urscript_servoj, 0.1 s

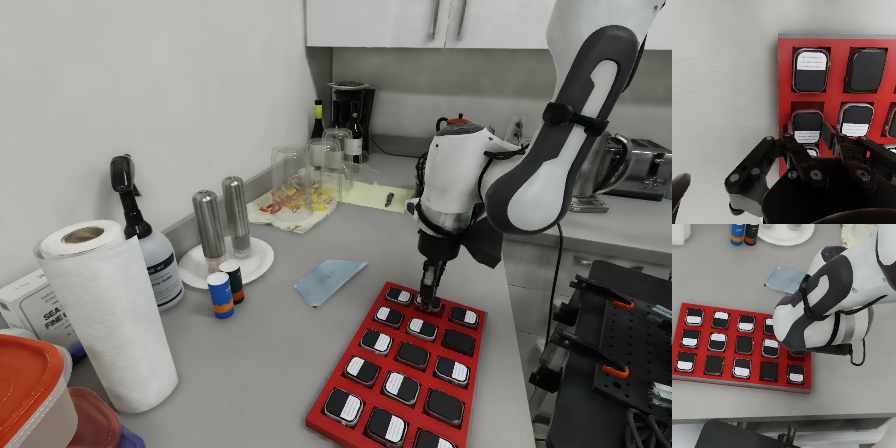R joints 5 24 8 -144 -17 167 15, 430 131 37, -1 1 -100, -24 97 1, 41. Camera 248 645 483, 56 -67 -48, -76 -65 2
servoj([0.0927, 0.4133, 0.1356, -2.5131, -0.2981, 2.9108, 0.2676])
rq_move(136)

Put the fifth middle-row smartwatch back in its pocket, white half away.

servoj([0.1140, 0.3995, 0.1191, -2.5380, -0.3222, 2.9282, 0.3000])
rq_move(253)
